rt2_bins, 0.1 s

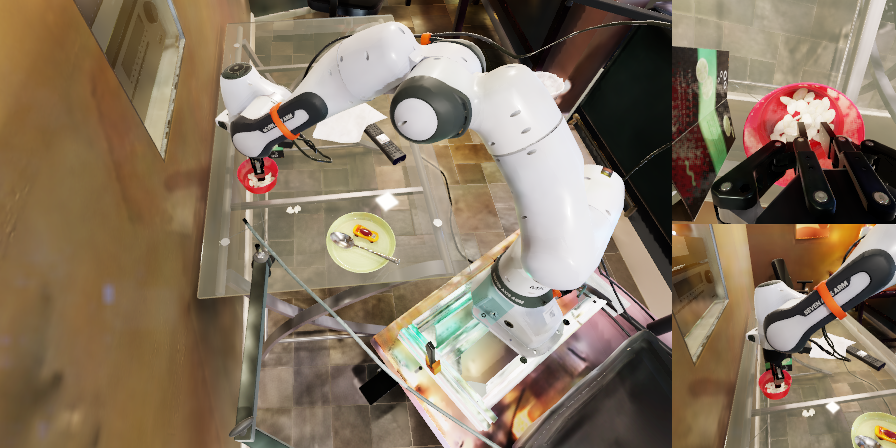R 653 318 46, -1 2 -100, -94 35 2, 20. Camera -49 527 898, 44 -29 -85, -56 -83 0

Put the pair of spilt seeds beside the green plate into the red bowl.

0 128 128 128 128 128 129 152
